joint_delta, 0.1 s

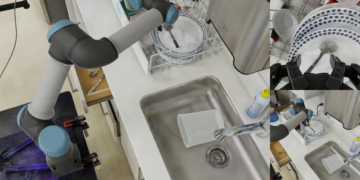R joints -154 -52 59 -101 -101 265, 652 409 150, 14 -15 -98, 86 50 4, 62. Camera 132 -587 1419, 17 47 -86, 94 -34 0

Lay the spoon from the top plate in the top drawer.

R501524455538504569501
